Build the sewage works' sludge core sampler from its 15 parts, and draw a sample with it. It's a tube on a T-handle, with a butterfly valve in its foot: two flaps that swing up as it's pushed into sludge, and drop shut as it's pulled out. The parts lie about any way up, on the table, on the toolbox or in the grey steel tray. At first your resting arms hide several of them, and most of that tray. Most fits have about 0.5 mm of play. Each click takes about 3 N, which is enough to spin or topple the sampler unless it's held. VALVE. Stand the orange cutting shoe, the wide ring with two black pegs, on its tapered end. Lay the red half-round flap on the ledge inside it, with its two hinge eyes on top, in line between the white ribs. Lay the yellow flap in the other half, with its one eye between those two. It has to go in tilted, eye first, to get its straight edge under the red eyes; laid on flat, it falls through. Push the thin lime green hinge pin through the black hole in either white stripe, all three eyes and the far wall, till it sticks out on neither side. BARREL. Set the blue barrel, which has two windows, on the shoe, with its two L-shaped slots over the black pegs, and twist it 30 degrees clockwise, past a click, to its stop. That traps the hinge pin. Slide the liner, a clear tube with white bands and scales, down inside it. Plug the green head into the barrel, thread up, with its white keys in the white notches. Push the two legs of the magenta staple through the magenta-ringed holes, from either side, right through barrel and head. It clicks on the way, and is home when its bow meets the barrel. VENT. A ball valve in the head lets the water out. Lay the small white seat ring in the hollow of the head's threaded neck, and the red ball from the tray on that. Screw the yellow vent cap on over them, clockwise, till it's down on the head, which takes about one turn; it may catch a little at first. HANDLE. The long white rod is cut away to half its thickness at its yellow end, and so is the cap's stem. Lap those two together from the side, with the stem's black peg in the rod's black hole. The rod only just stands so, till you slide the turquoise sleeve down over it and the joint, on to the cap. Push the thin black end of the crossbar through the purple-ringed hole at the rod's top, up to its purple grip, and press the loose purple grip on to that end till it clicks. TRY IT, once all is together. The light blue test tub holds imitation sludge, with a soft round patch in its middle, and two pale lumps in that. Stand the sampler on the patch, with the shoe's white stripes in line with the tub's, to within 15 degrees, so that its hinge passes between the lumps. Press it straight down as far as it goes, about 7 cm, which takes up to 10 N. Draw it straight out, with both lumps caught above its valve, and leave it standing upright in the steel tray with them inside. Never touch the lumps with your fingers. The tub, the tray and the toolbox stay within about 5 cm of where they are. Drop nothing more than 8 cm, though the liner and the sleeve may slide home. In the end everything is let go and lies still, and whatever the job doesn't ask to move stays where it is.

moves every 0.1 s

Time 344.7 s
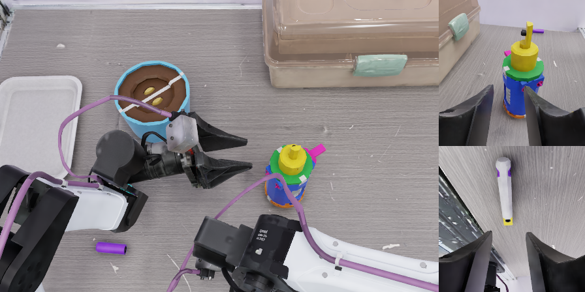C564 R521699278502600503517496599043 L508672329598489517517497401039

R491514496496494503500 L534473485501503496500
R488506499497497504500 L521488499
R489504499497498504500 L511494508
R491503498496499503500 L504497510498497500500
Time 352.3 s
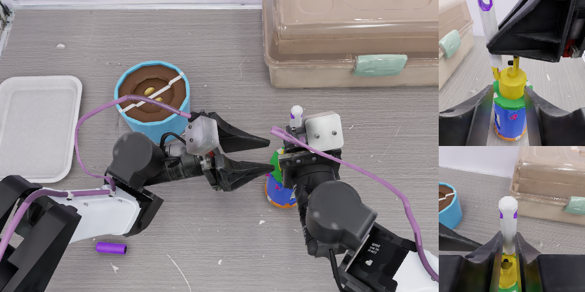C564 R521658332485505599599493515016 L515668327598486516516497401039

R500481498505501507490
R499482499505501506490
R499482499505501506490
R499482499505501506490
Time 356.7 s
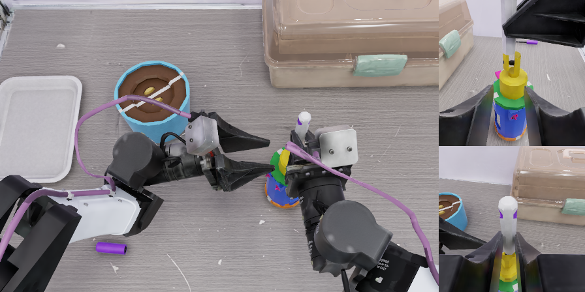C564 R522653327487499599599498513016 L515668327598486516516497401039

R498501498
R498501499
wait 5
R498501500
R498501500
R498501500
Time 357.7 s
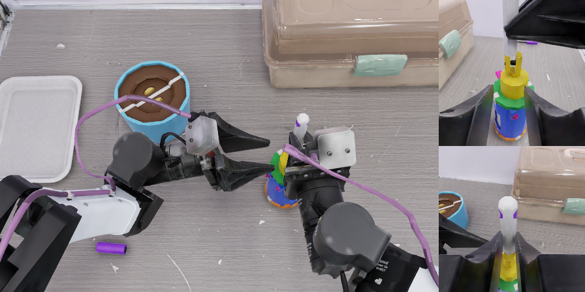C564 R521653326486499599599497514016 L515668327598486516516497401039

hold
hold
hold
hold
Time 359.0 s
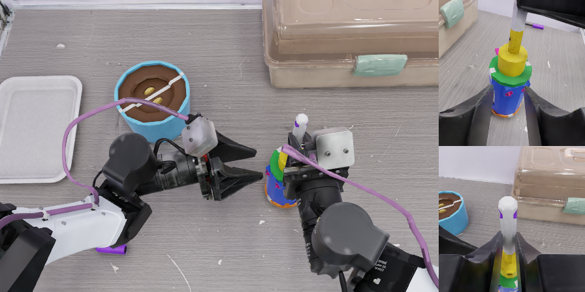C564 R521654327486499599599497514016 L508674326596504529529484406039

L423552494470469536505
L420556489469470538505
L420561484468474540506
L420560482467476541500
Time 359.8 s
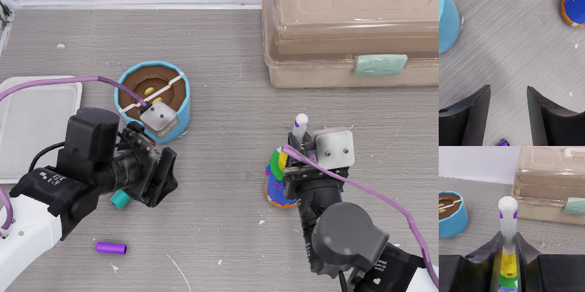C564 R521654327486499599599497514016 L468689327548573548578488439048

L427533485469492539505
L430529488469494537500
L447531494475496527500
L462532498482498518500
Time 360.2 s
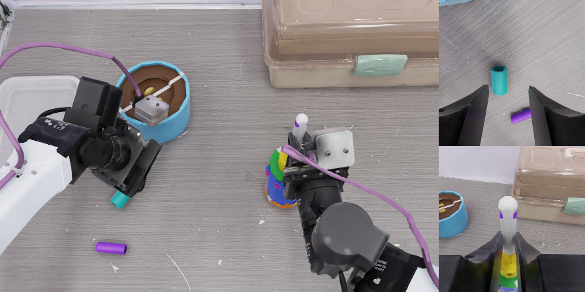C564 R521654327486499599599497514016 L452698328519594529584499446051

L477525495488500511500
L485513494493500506500
L490502496497500504500
L492498498
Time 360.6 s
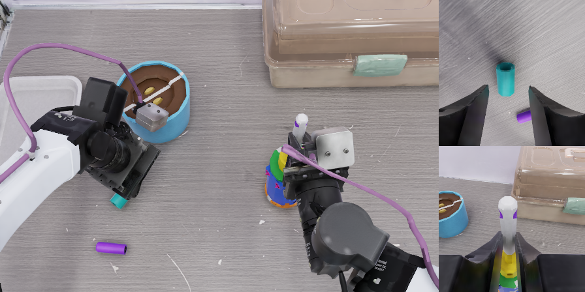C564 R521654327486499599599497514016 L448703327514596523584501446051

L493498498
L493498497
L494499497
L495500497
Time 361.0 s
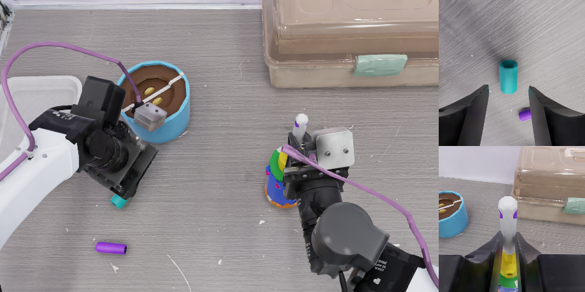C564 R521654327486499599599497514016 L447703327512597522584502446051

L498500498
hold
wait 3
L502506504502500499500
L503511508503500499500
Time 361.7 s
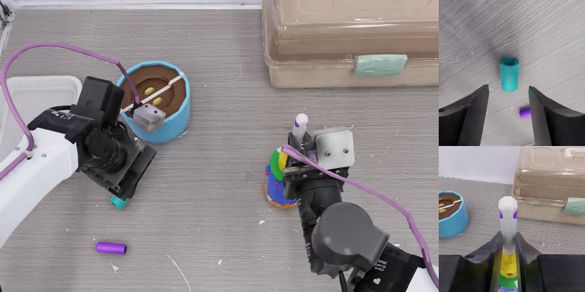C564 R521654327486499599599497514016 L447703327512597522584502446051

L504518508503500499500
L504524507
L503528502
L503528498
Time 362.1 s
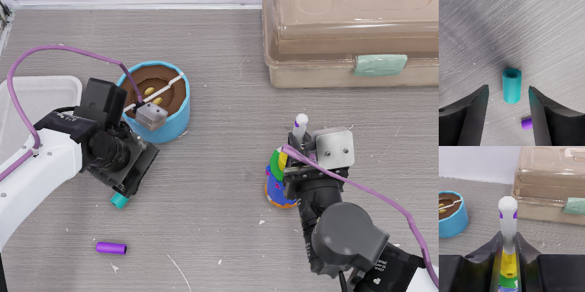C564 R521654327486499599599497514016 L447707329512596524584503447051

L502526496498501500500
L502523495
L501519495
L502516494
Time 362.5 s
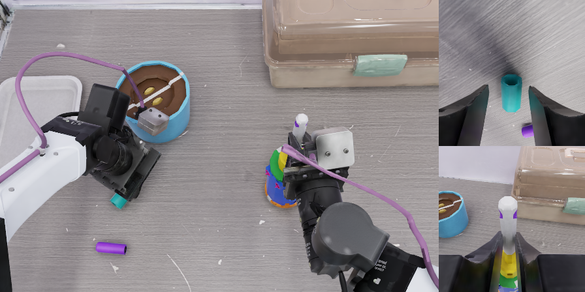C564 R521654327486499599599497514016 L447710329512596523584502447051

L502512496
L502512496
L501512495
L501512495
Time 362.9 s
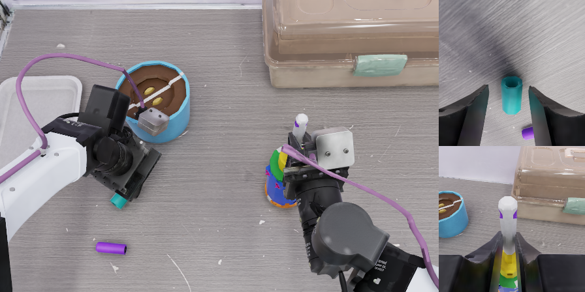C564 R521654327486499599599497514016 L447711329512596524584503447051

L501510495
L501506497
hold
hold
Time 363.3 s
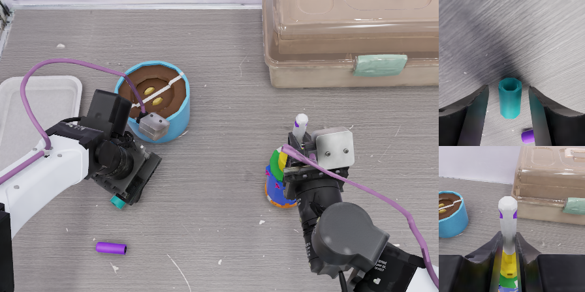C564 R521654327486499599599497514016 L447713328512597523584502446051

L501499500499500500464
L501499499499500500464
L501499499499500500474
L500499499499500500489
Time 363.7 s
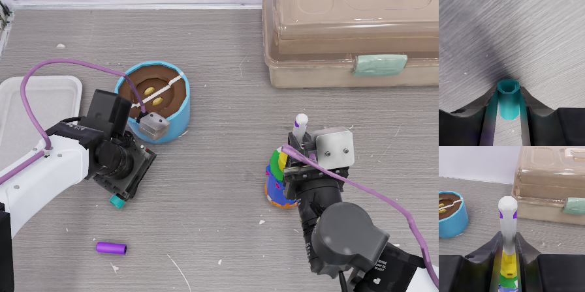C564 R521654327486499599599497514016 L447713328512597523584502446026

L500499499499500500489
L500499499499500500489
hold
hold
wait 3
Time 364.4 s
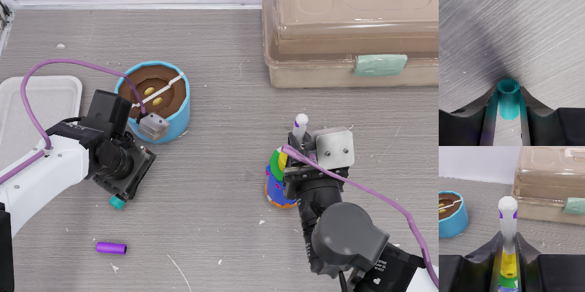C564 R521654327486499599599497514016 L447713328512597522584502446026

hold
hold
L501499502
L501499502
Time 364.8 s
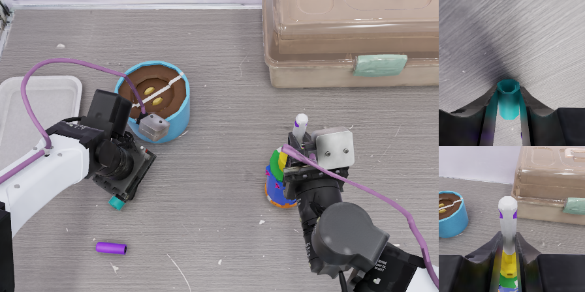C564 R521654327486499599599497514016 L447713327511597521584502446026

L501499502
L504486500501499498490
L506474498501499497490
L522454503510499489490
L537437508519500481490
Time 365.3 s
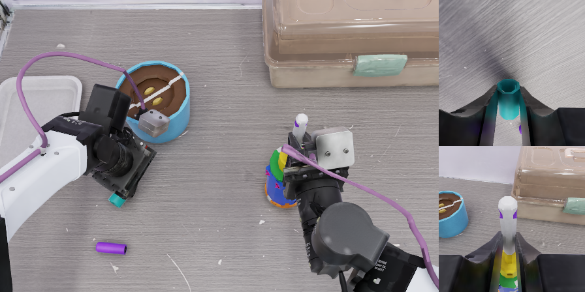C564 R521654327486499599599497514016 L449708328515596523584500446026

L553424509527501473490
L561420509531503468490
L563425507530505466490
L562431504527507465490
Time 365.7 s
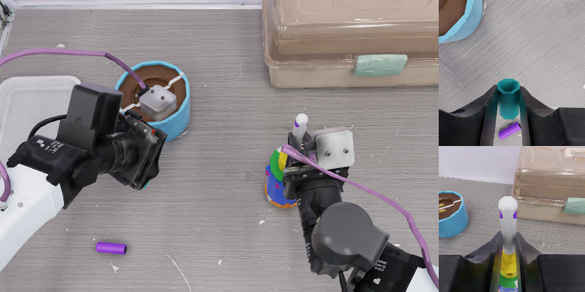C564 R521654327486499599599497514016 L466684330541578547581493441026

L562431504526510465490
L562428504526512464490
L563423503527514464490
L562418501528516463490
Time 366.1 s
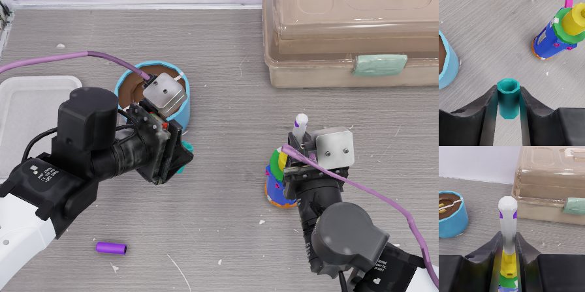C564 R521654327486499599599497514016 L483666330567551555570483430026

L560416499528518464490
L558415496528520464490
L556415493527521466490
L555418491526523467490
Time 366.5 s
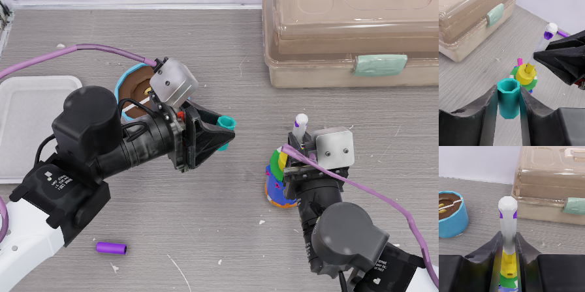C564 R521654327486499599599497514016 L501646329587516548550481415026

L554421490525524470490
L552415490527525470490
L550414491528524471490
L547419490529523472490
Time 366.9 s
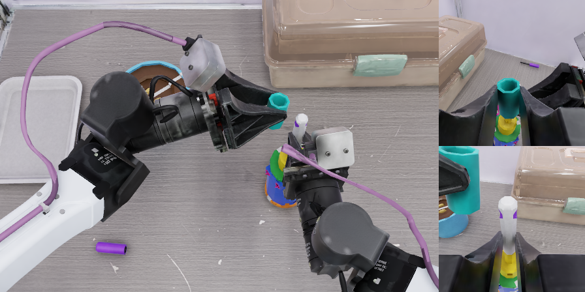C564 R521654327486499599599497514016 L519630329596488527525487404026

L530459493519515481490
L515495495510507490490
L501505495504502494490
L497502495503500496490
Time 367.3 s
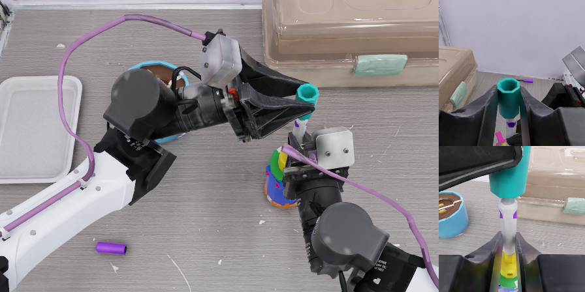C564 R521654327486499599599497514016 L525627329596478516515494401026

L498498496503500496490
L498498497502500496490
L498499497501499497490
L498500498501499497490
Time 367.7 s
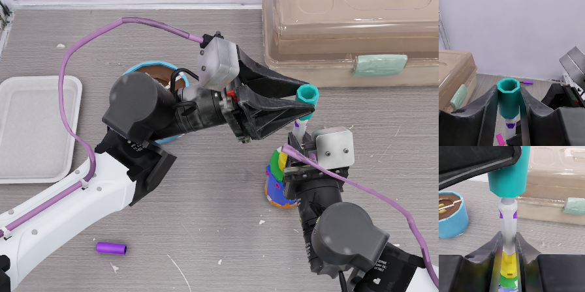C564 R521654327486499599599497514016 L525626328596476515514495401026

L498500498
L499497499
L499496500
L500497500
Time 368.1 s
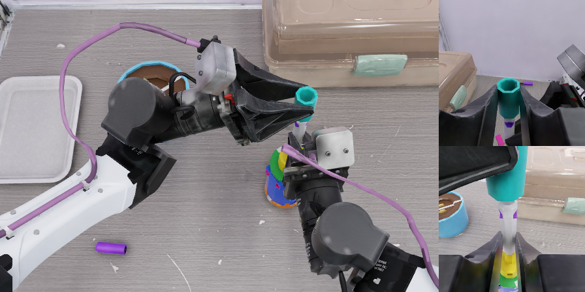C564 R521654327486499599599497514016 L525626328596474514514496401026

L500499501
hold
hold
hold
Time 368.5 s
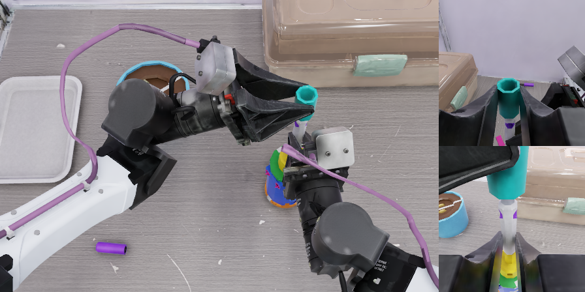C564 R521654327486499599599497514016 L525626328595474515515496401026

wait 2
L500502499501500501490
L500504498502501501490
L500508498
L501510498502501502490
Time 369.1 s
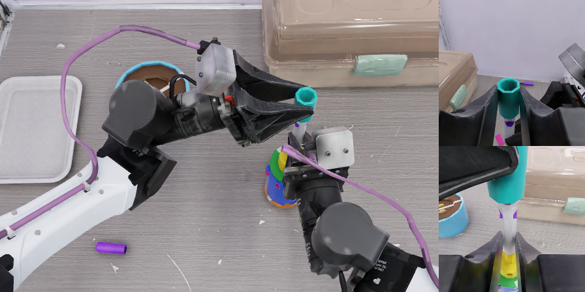C564 R521654327486499599599497514016 L525627328595474516515495401026

L501507499
L501504499
L501503499503501501490
L501503499503501501490
L501503499503501501490
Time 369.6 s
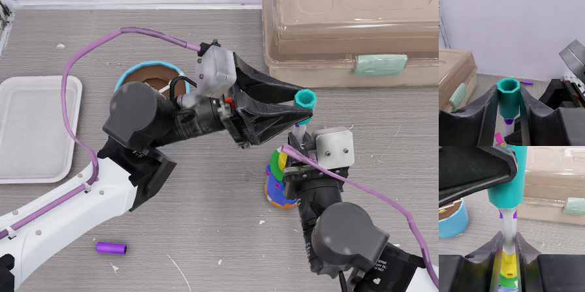C564 R521654327486499599599497514016 L525628328595475516515495401026

L501503499503501501490
L501503499
L501503499
L501503499
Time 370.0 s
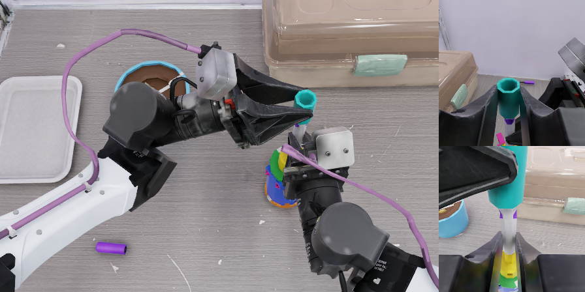C564 R521654327486499599599497514016 L525628328596475515515498401026

L501502500
hold
hold
hold
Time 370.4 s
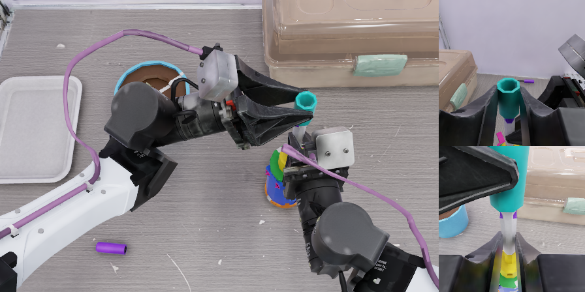C564 R521654327486499599599497514016 L525629328596475514514498401026

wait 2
L500500500
L500501500
L500503500
L500505500
L500508500
L500510500
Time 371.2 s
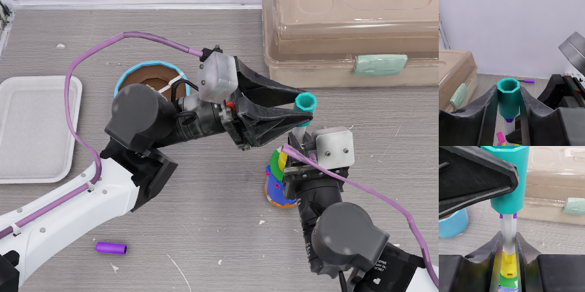C564 R521654327486499599599497514016 L525630328596475514514498401026

L500508500
L500505500
hold
hold
